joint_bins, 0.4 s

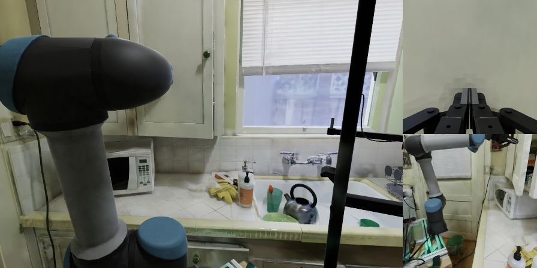R joints -205 -99 95 -144 -128 111, 481 -244 606, 35 -84 -42, -17 39 -91, 1. Camera -412 160 573, 81 -55 -22, -56 -83 -2

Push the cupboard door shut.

127 133 115 136 129 127 1
